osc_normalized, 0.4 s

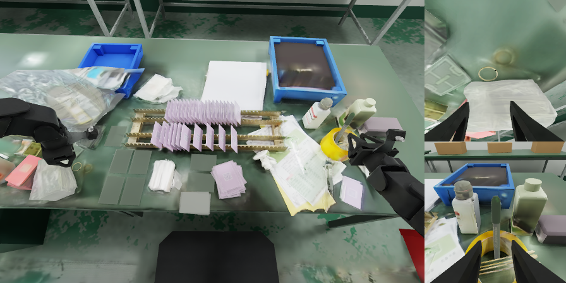R 526 -433 108, 96 -1 -27, -1 -100 0, 36. L 468 489 70, -14 26 -96, -86 -51 -1, 47. Base. Camera 217 24 618, 50 0 -87, 0 -100 0

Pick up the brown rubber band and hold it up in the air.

[-0.002, 0.001, 0.001, 0.000, 0.000, 0.000, 0.29, -0.002, 0.006, -0.145, -0.015, -0.006, -0.022, 0.04, 0.000, 0.000, 0.000]
